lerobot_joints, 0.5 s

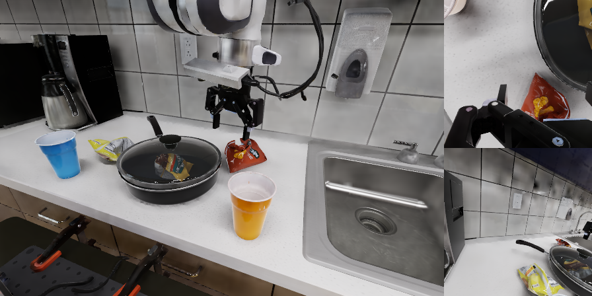R joints -20 7 -1 -135 6 142 -10, 482 -167 149, 2 7 -100, 30 95 7, 87. Camera 3 -312 370, 84 29 -46, 34 -94 1
{"j1.pos": -19.6, "j2.pos": 6.6, "j3.pos": -0.7, "j4.pos": -135.0, "j5.pos": 6.2, "j6.pos": 141.5, "j7.pos": -9.8, "grip.pos": 100}

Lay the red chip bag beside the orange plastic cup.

{"j1.pos": -13.3, "j2.pos": 29.5, "j3.pos": -1.9, "j4.pos": -110.4, "j5.pos": 1.0, "j6.pos": 140.0, "j7.pos": 9.0, "grip.pos": 100}
